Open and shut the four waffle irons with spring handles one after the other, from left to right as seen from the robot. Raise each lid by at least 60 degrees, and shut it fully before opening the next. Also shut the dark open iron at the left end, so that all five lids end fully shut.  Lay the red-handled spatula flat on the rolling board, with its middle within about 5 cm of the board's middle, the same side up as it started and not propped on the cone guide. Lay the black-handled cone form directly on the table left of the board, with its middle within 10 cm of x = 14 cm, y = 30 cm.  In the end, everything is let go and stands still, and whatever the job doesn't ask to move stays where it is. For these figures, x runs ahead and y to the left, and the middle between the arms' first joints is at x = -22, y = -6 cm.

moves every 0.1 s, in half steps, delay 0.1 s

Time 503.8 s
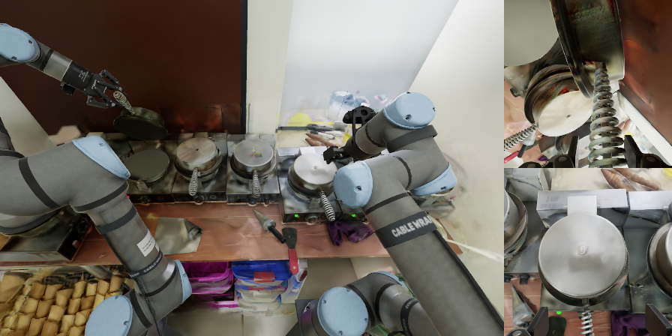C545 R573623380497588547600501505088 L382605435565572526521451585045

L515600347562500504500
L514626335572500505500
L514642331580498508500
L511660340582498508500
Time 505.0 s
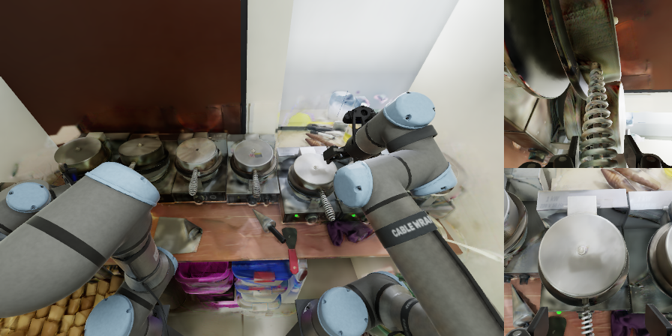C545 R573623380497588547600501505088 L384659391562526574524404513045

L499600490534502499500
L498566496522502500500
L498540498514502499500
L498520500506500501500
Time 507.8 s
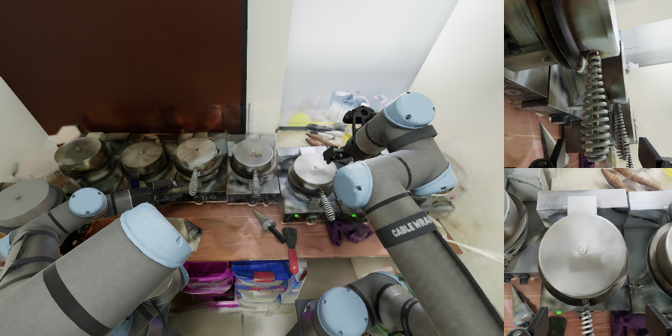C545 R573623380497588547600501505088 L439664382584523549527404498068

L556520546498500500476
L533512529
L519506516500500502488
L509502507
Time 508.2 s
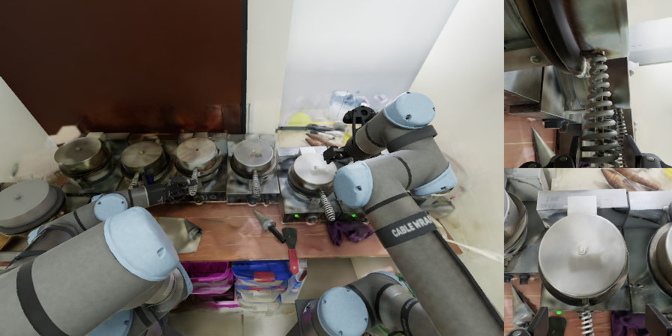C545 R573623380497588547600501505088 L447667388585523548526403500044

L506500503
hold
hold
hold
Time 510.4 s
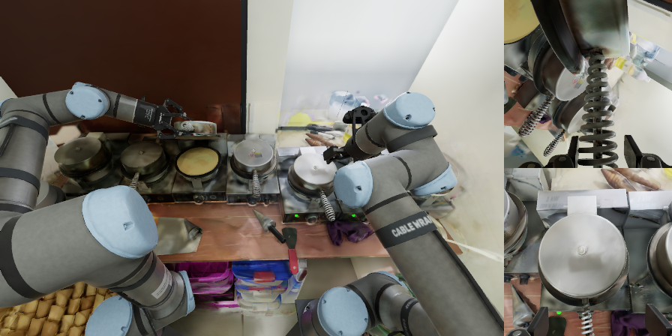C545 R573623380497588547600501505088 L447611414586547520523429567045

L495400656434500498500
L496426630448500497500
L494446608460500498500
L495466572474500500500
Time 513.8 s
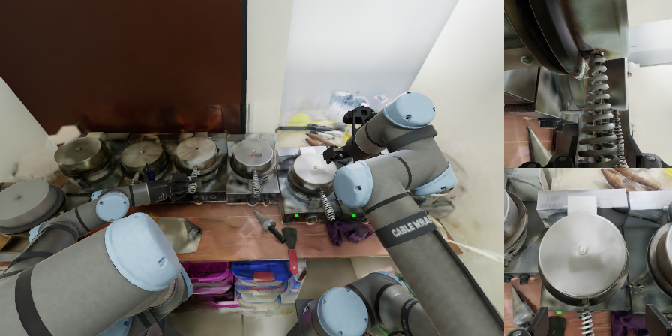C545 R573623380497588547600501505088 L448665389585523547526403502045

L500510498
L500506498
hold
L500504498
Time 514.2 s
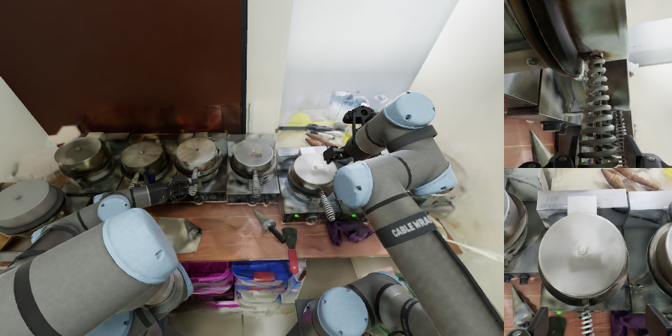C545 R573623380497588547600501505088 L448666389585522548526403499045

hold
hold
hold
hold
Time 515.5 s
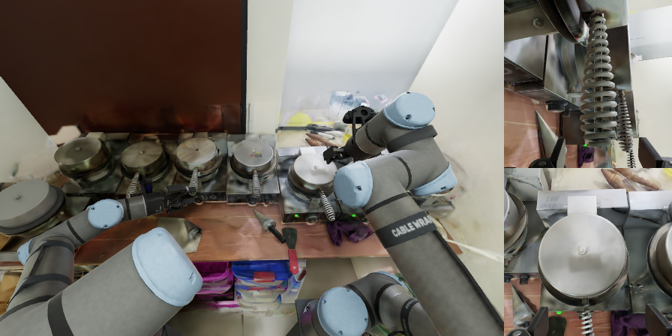C545 R573623380497588547600501505088 L450668376584526547529404501069

L610504466502502524500
L610480488506504517500
L606462500509506511500
L608456506509506509500
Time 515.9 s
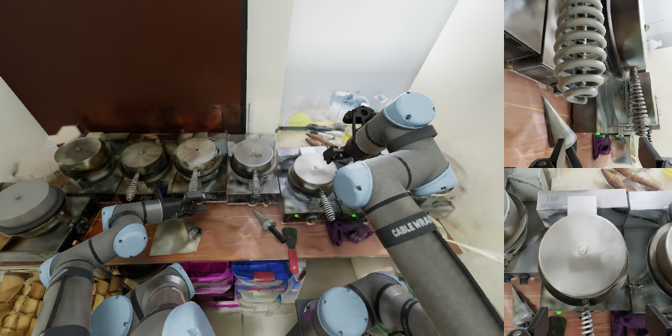C545 R573623380497588547600501505088 L464669371581536546540408501069

L610456509509504507500
L612458509510502505500
L616462509508498503500
L623466514506496499500
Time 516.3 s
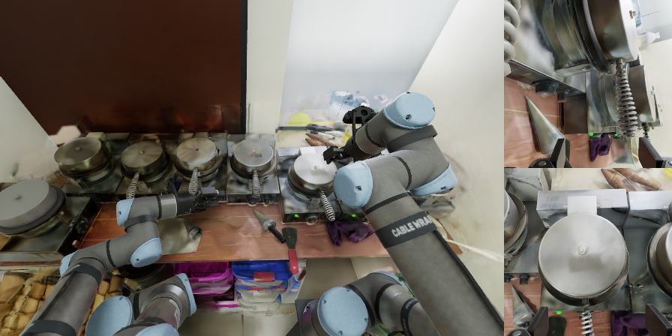C545 R573623380497588547600501505088 L476664372581538546544410497069

L633470517505494492500
L640482528502492480500
L645494540497490470500
L639518556493490463500
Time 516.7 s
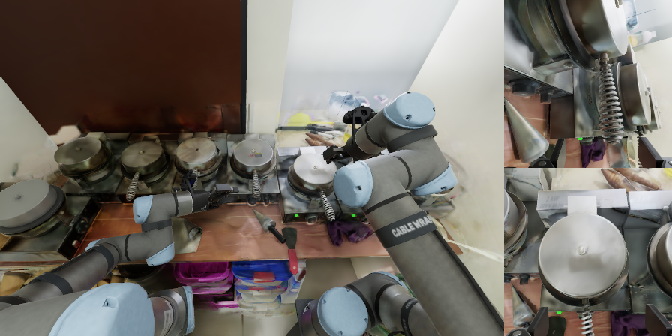C545 R573623380497588547600501505088 L489662374580537547543410497069

L634540569490490461500
L618542572493494473476
L602536568495496485476
L570524547498500496476
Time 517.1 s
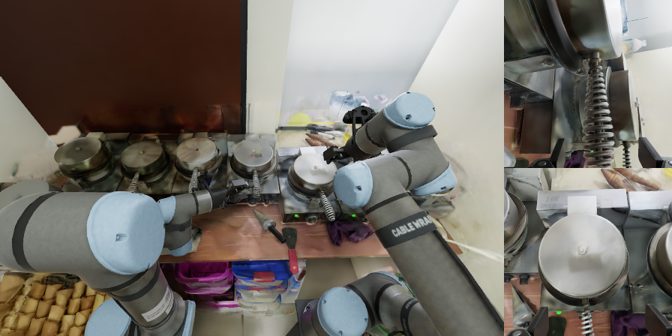C545 R573623380497588547600501505088 L503664382582528550532405501069

L543512530
L525506516502500500488
L513502507
L506500503
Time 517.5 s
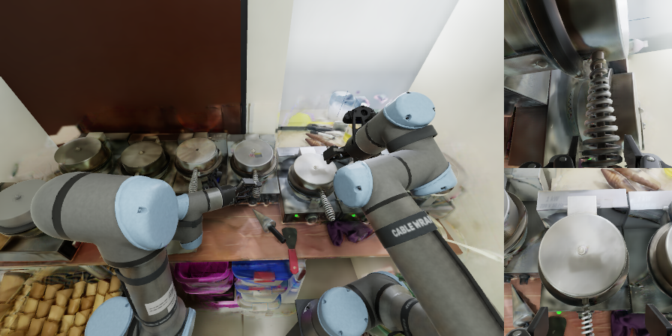C545 R573623380497588547600501505088 L510667387582528550531405502044

hold
hold
hold
hold
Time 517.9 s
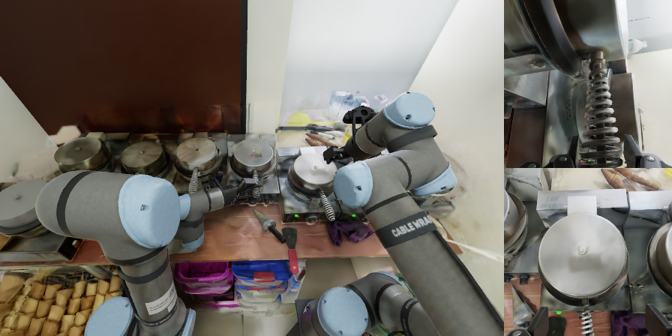C545 R573623380497588547600501505088 L510667387582527550531405501044

L498486500494500501500
L498474500490500501500
L498436502478500500500
L497402506466500499500
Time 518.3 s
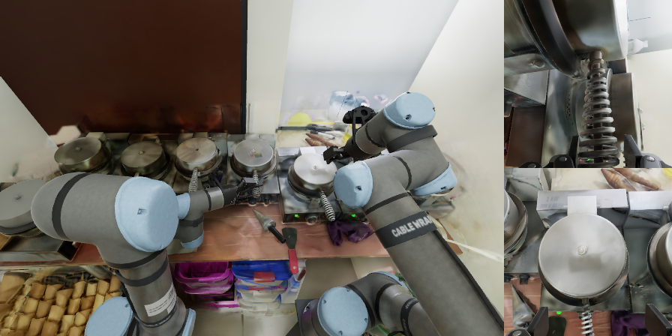C545 R573623380497588547600501505088 L510666387582528549531405503044

L499360514454500498500
L498330522444500497500
L496308538436500496500
L495294552432500495500
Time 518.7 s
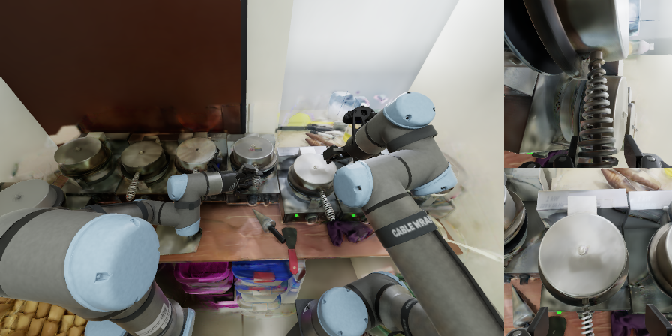C545 R573623380497588547600501505088 L510652389582536544530407520045

L495288574426500495500
L495286594422500495500
L495294618420500496500
L495302638418500496500
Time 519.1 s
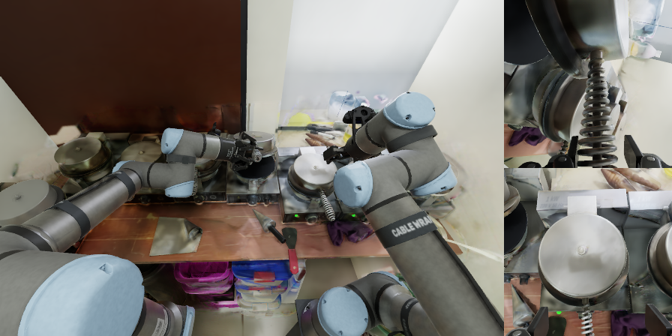C545 R573623380497588547600501505088 L509629398583546532529416546045

L493320658416502496500
L491334672416502496500
L492362670424500495500
L492388666430500495500
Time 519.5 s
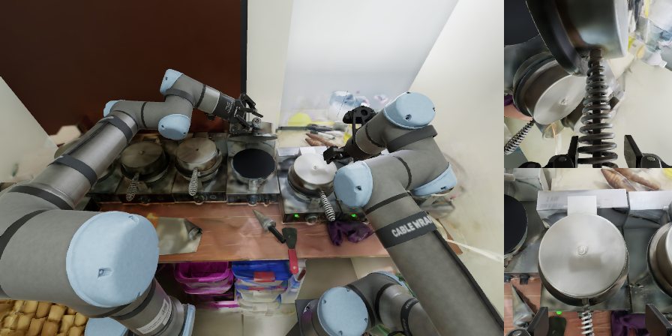C545 R573623380497588547600501505088 L509608417584553515528436572045

L495418640444500497500
L495442616458500498500
L497464576472500497500
L498480546484500498500
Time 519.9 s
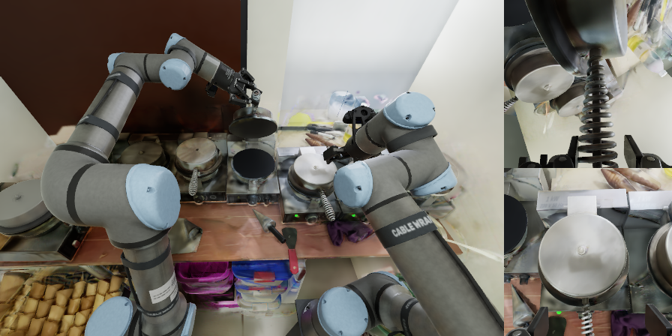C545 R573623380497588547600501505088 L508596435584554501527455585045

L500490524492500499500
L499496512
L499498506
hold
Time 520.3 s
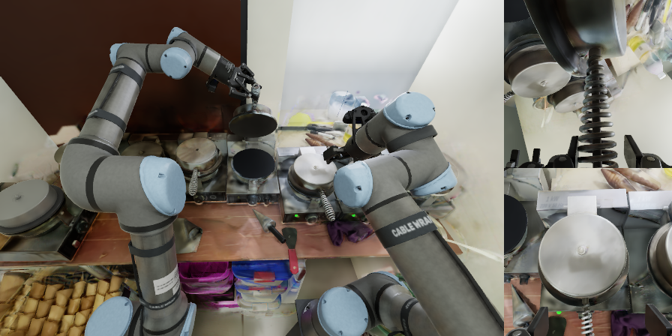C545 R573623380497588547600501505088 L508595439585553499527459587045

hold
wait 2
L501504490504500500500
L502510478506500501500
L503524448518500500500
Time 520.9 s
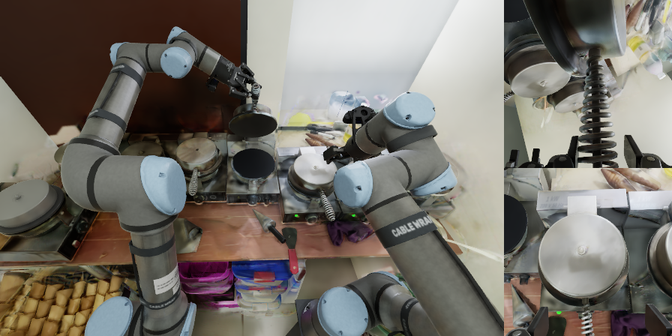C545 R573623380497588547600501505088 L508595439585553499527459587045

L504534418528500501500
L504560380544500502500
L504580350554500503500
L506604334564500504500
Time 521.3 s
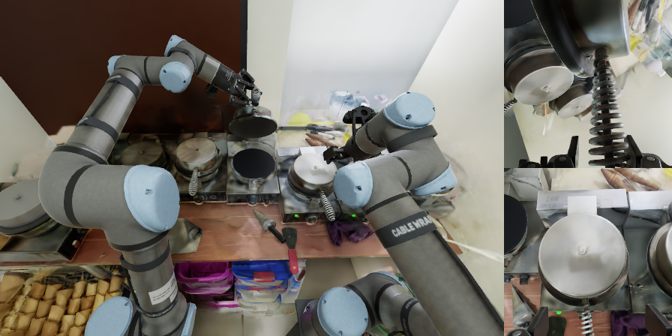C545 R573623380497588547600501505088 L508599431584553505527450582045

L507620326570500503500
L506638330574500503500
L506648336574500503500
L504660350576500503500
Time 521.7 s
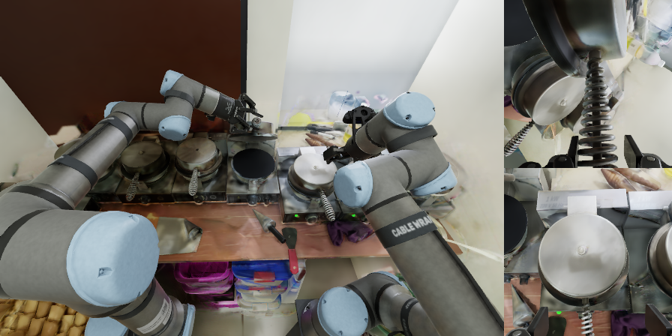C545 R573623380497588547600501505088 L509613412584551520528430565045

L505668360574500503500
L504672380574500503500
L504674394572500503500
L502672414568500503500
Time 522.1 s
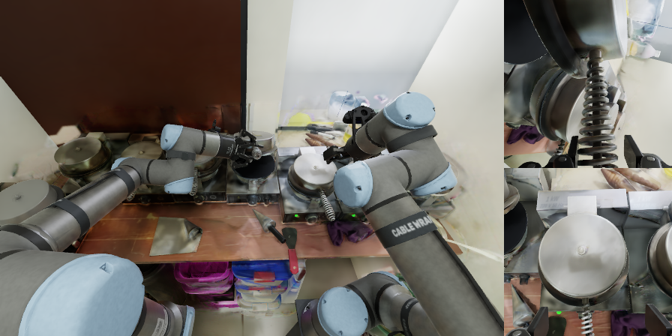C545 R573623380497588547600501505088 L510633396583544535529413541045

L503670428564500502500
L503654450556500503500
L501638468548500503500
L502610482538500502500
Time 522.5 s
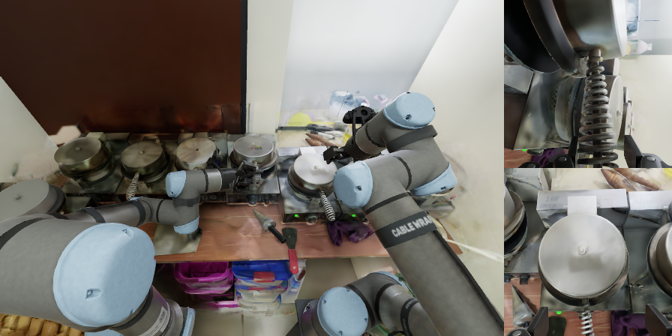C545 R573623380497588547600501505088 L510654388582534545530406516045

L501588494530500501500
L500558500520500502500
L500536502512500501500
L500518500506500501500
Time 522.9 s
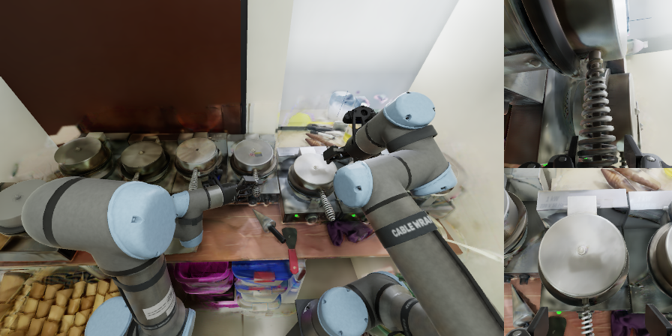C545 R573623380497588547600501505088 L510665387582528549530405503045

L500508500
L500506500
hold
hold
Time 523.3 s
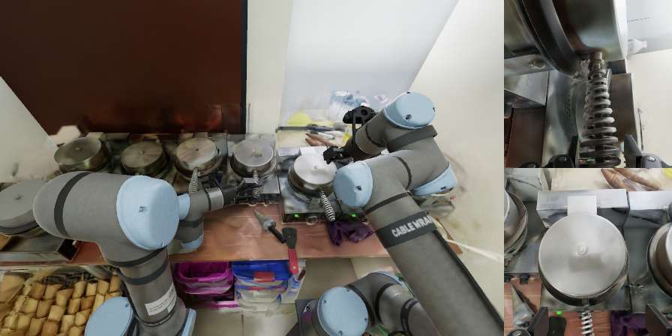C545 R573623380497588547600501505088 L510666387582527550531405501045

hold
hold
hold
hold
L495496485500500500524
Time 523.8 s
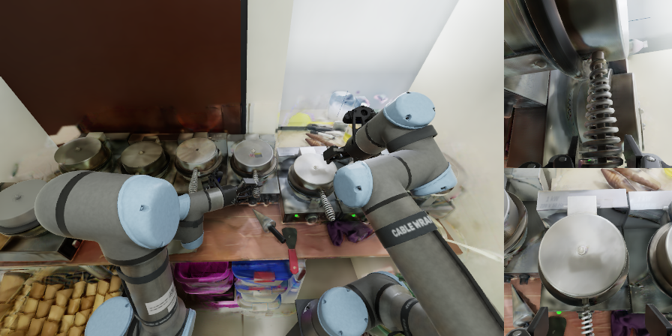C545 R573623380497588547600501505088 L510667387582527550531405501045

L491496469500500500524
L483492430500500502524
L476488395500500502524
L497506363489492515512
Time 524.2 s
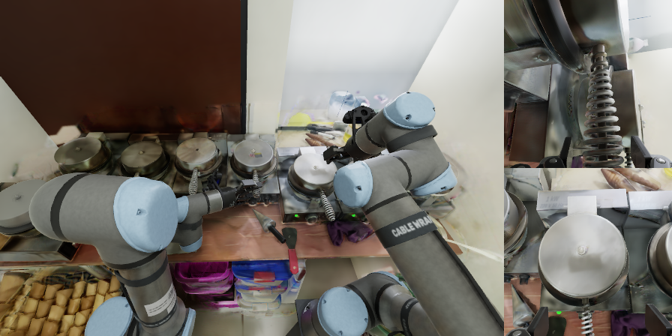C545 R573623380497588547600501505088 L509667383582528550531405502062

L519526341477486530500
L545568362459474554500
L561604387443464575500
L567628414437458588486
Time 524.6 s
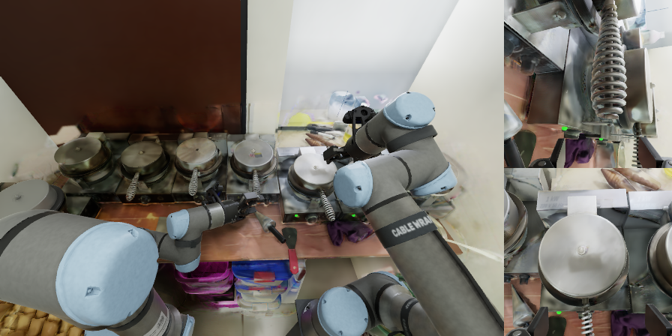C545 R573623380497588547600501505088 L511670367576541551541410513068

L567636434436454598486
L561634452443456593486
L557630467452458586490
L545618488464470563495
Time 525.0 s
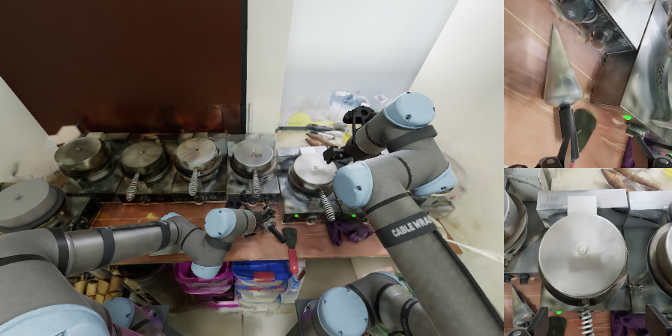C545 R573623380497588547600501505088 L520687359544578545565438544057

L538606506476478542500
L525576510486488523500
L515550511491492511500
L509528507495496506500
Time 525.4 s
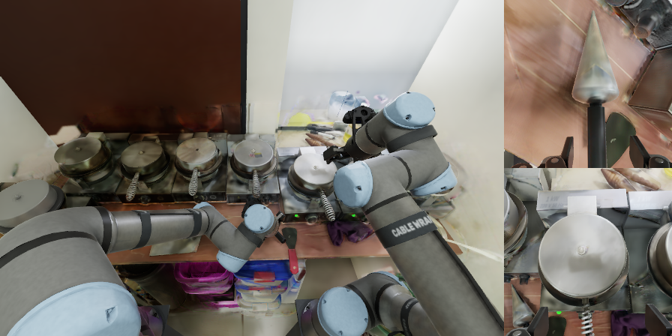C545 R573623380497588547600501505088 L524700358522590538570459558054

L506514505
L504506502
hold
hold
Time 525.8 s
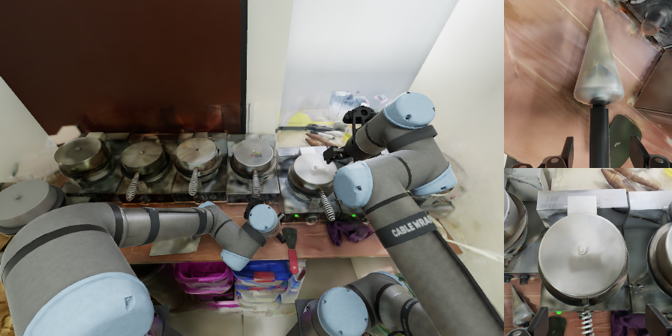C545 R573623380497588547600501505088 L525702359520591537570461559054

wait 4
L504514504
L509532509
L518562518500502500500
L526590527
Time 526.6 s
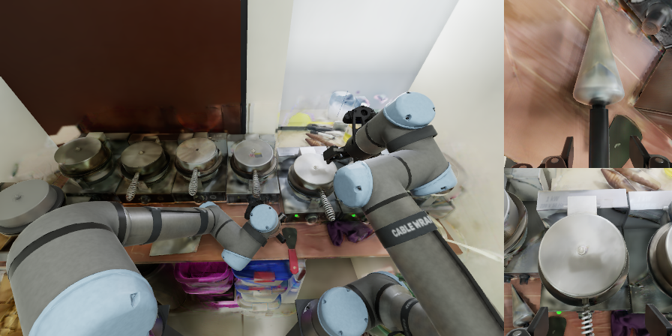C545 R573623380497588547600501505088 L526704359520591537570461559054

L523588528
L519578528
L512554521500502500492
L509534515500502498492
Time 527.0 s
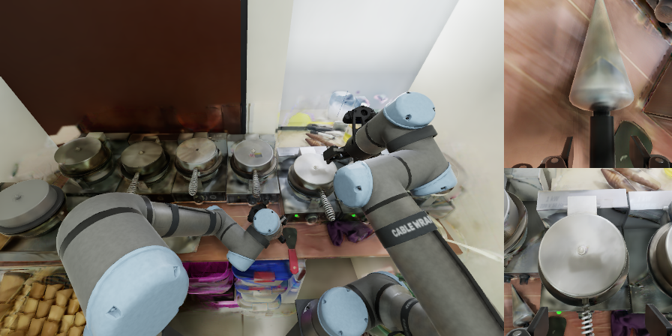C545 R573623380497588547600501505088 L528714362520591536571461559054

L505518509500500498460
L502508504500500500460
L500502502500500500460
L500500502500500500460
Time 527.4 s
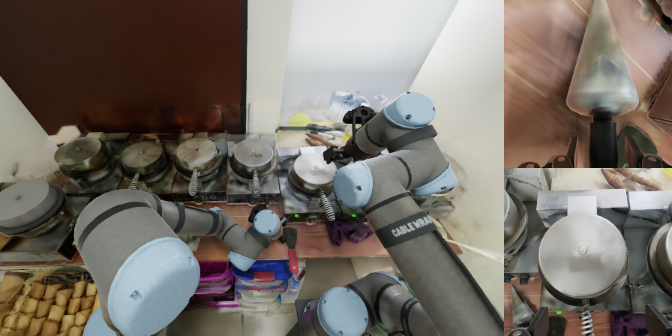C545 R573623380497588547600501505088 L529717364520591536571461559040

L500500502500500500466
L500500502500500500475
L500500502500500500475
L500500500500500500475
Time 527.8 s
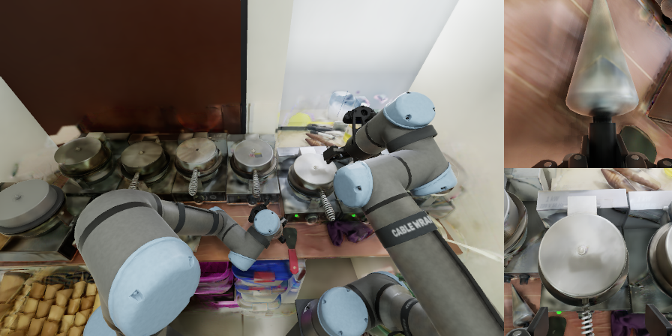C545 R573623380497588547600501505088 L529717364520591536571461559025

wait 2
L499492486
L500486474
L481468446
L463452422500502502490
L413436427496508504490
L369426441491512505490
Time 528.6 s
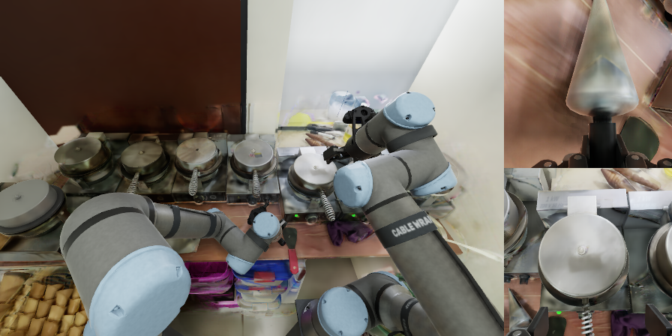C545 R573623380497588547600501505088 L527714359520591536571461559025

L335424460489516507490
L313426476487516507490
L304432487487516507490
L300438493487516507490
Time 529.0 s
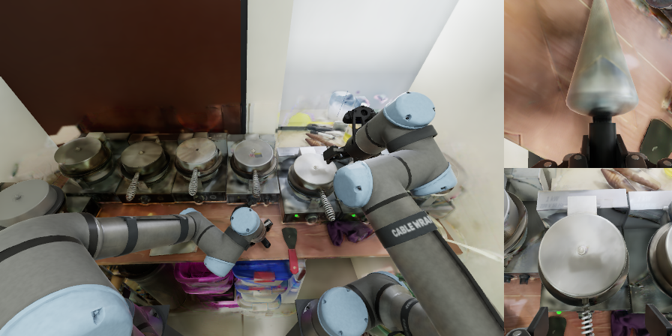C545 R573623380497588547600501505088 L509705354519593531575466556025

L295444498489514505490
L295450500490512503490
L293454502492510503490
L293458504494508501490
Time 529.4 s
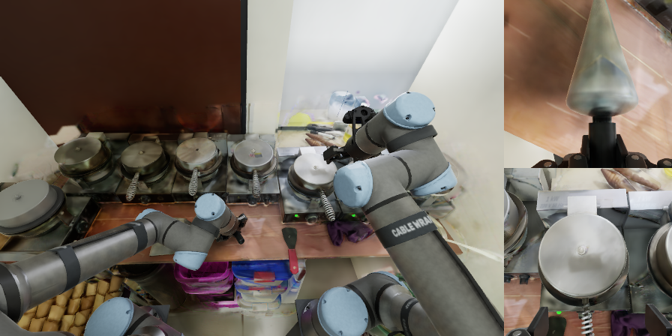C545 R573623380497588547600501505088 L484697354519595525580470553025

L291464504496506502490
L291470502
L289478500500504500490
L287486498
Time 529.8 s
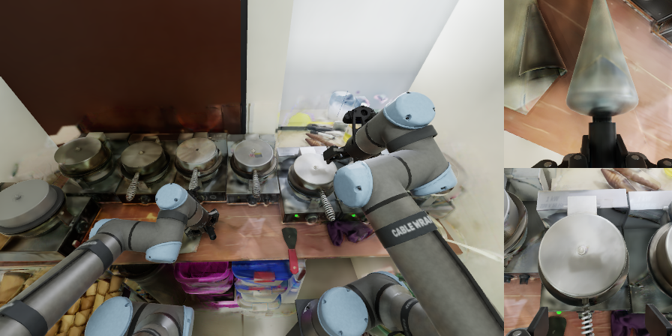C545 R573623380497588547600501505088 L459693355518596522581472551025

L286498493504500498490
L286506489
L286516485506496497490
L287524482507496495490
